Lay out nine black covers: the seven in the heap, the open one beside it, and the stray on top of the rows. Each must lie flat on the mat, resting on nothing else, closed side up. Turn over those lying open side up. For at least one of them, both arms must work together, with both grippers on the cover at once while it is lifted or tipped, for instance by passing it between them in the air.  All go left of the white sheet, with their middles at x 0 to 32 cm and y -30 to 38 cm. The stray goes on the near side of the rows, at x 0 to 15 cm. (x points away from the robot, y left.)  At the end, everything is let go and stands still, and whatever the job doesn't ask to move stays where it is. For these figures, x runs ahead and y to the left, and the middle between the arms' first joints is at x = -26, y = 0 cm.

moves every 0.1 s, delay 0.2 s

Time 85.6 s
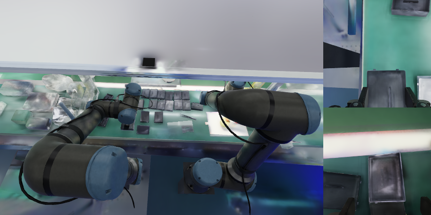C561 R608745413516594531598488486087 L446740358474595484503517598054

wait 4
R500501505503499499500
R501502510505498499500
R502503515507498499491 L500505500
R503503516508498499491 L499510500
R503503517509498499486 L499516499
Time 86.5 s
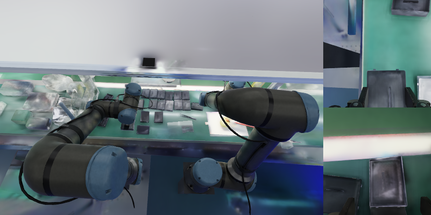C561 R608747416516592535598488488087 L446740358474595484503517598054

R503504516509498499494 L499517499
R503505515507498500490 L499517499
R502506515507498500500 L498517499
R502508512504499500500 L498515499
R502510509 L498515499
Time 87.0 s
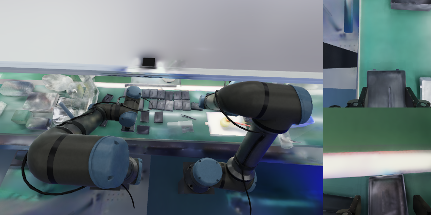C561 R610748423516587547599488489068 L446747358474595484503517598054

R503510505 L499511499
R503508504 L499510499
R501504503 L499505499
R500501502 L499503500
R500500501501500500479 L499501500499500500515
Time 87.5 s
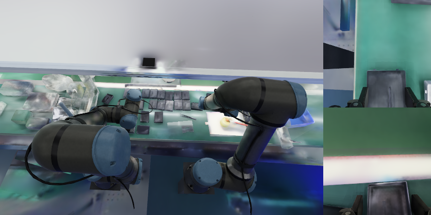C561 R610752426516586549599488489068 L446752357474595484503517598054

R500500500501500500479 L500500500500500500515
R500500500500500500480 L500500500500500500515
R500500499500500500493 L500500500500500500506
R500496498500500500493 L500496501
R500492497500500500493 L501492501
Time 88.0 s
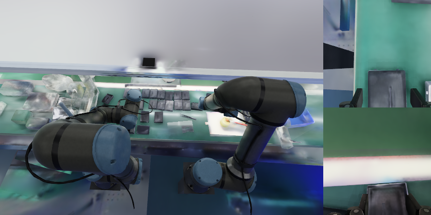C561 R610752426516586549599488489054 L446752357474595484503517598069

R499487496 L501488501
R499485496 L502487501
R499483496 L502486502
R498484496 L503485502
R498483496 L503485502
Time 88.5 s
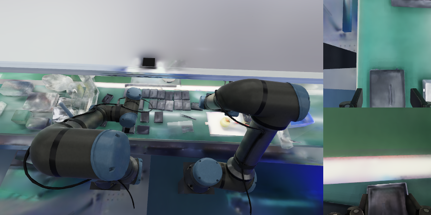C561 R610748424516586548599488489054 L446747358473595484503518598069

R498483495 L503485501
R499482495 L502485501500500500504
R499483495 L502485501
R499484495 L502485502500500500506
R498484496 L503486501
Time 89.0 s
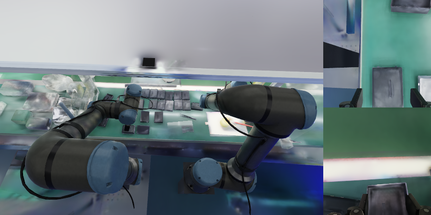C561 R609741422516586549599488489054 L447741358473595483503518598073

R499489498 L502491501
R499494499 L501496500
hold
hold
hold
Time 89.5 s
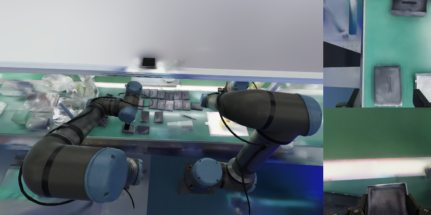C561 R609737421516586548599488489054 L447737358473595483503518598075

hold
hold
hold
hold
hold
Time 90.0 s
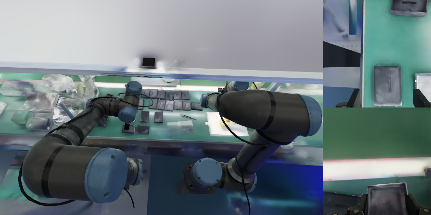C561 R609737421516586549599488489054 L447737359473595484503518598075

R498501498500500501490
R492505492497500504490
R482509483494500510490
R473512472490501516490
R464512462487503521490
R456510452484505525490
R449506444481507528490
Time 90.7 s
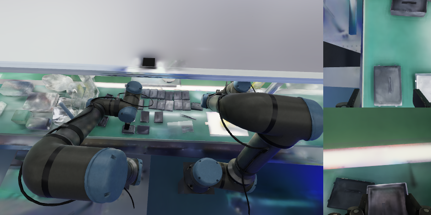C561 R600741412501592540599504488054 L447737358473595484503518598075

R444500438479509530490
R441492435477512532490
R439482433476514533490
R440473435474516533490
R443466441474516532490
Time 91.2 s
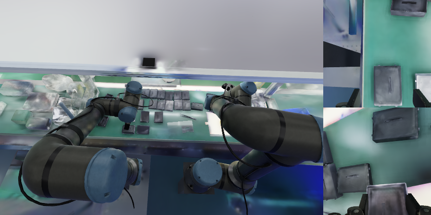C561 R574740385460591513584542466054 L447737358473595484503518598075

R448461448474517530490
R454458456476517528490
R460458464477517525490
R468461473479516521490
R476467481482513517490
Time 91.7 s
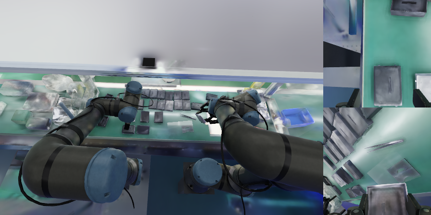C561 R552724364426567498550554432054 L447737358473595484503518598075

R484475488487510513490
R490485494492506508490
R496493497496503504490
R499498499
hold
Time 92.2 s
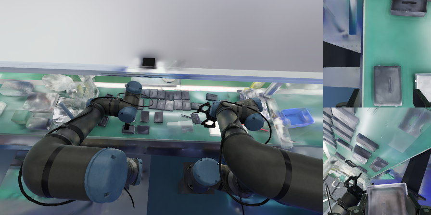C561 R543712357412548499526545415054 L447737358473595484503518598075

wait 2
L502500502501500500500
L508501506504500499500
L518501513509499498500
L528502518513498496500
L538501523516497494500
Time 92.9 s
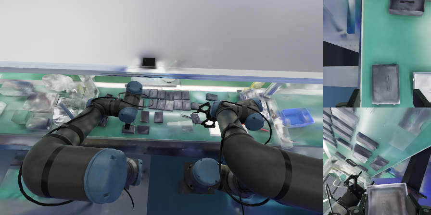C561 R543712357412548499526545415054 L450738360475596488503513599075

L547499525518497491500
L556495525521497489500
L564491522522498486500
L571486518522498483500
L576480512521499480500
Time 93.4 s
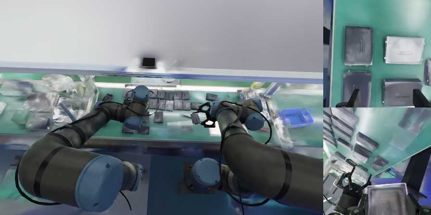C561 R543712357412548499526545415054 L471736371489598516498484599075

L579474505520499478500
L580469495519501476500
L579465487516502475500
L575462478514504474500
L569461472511504475500
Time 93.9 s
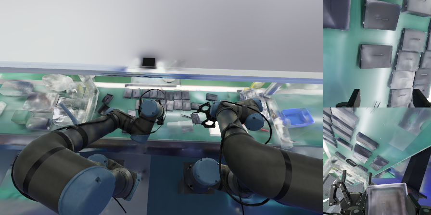C561 R543712357412548499526545415054 L503726372519589542488459591075

L561462466509505476500
L552464464506506478500
L542467464505506480500
L533472468503505483500
L524479474502504488500
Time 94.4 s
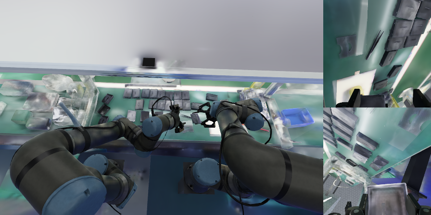C561 R543712357412548499526545415054 L533707357555566551477453585075

L514488483501503493500
L506495492500502497500
L501499498
hold
hold
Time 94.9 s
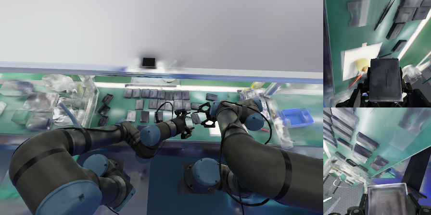C561 R543712357412548499526545415054 L539701350564558550475455586075

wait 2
L503502502501499500500
L506505504501499499500
L510507507501498499495
L510507507501498498495
L507504505501499499495
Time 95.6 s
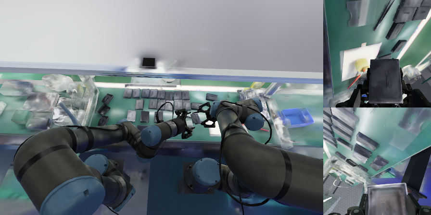C561 R543712357412548499526545415054 L540703351564557551473454585075

L506505504
L506504505
L506504505501499499500
L505503504
L506504504
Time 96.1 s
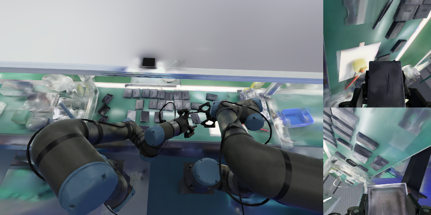C561 R543712357412548499526545415054 L543705353564556552472454584070

L505504504
L503502502500500500477
L501500500500500500477
L501499500500500500478
L501499500500500500493
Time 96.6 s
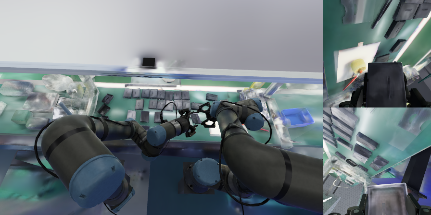C561 R543712357412548499525545415054 L545706354564556553471453584054

L501499500500500500493
L501499500500500500493
hold
hold
R500500500500500500520
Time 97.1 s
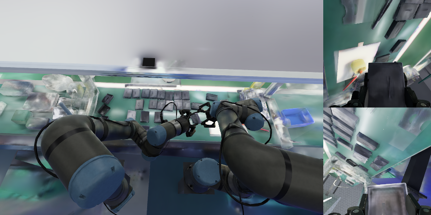C561 R543712357412548499525545415054 L545706354564556553471453584054

R500500500500500500520
R500500500500500500520
R500500500500500500510
R503497500 L498497498
R505493500 L495493496
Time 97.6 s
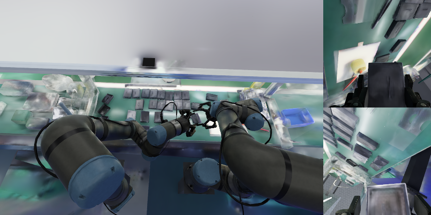C561 R543712357412548499525545415074 L545706354564556553471453584054

R509490501 L493490494
R509489501 L492490494
R510490501 L493491494
R508490500 L493491495
R506494500 L496495497
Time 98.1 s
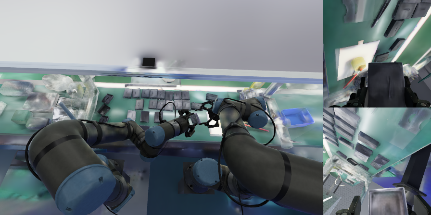C561 R547709357412547499525545414074 L542702352564556553471453584054

R502497500 L497498499
hold
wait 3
L498503503500500501490
L493509512499498504490
L484518524499495510490
